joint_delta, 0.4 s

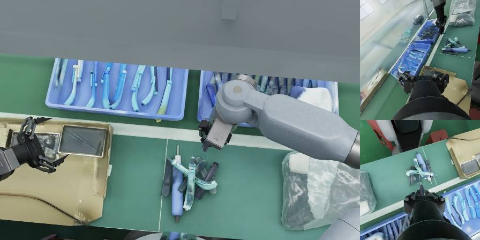R joints -141 -52 104 106 11 5 -71, 384 -55 126, -9 15 -98, 35 93 11, 19. L joints 142 -33 -118 -132 -34 22 54, 333 340 239, 57 -36 -74, -80 -46 -39, 103. Camera 115 -4 1154, 31 3 -95, 10 -99 0

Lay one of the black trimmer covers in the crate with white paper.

R487400464236514665478481 L530689462490627421577500
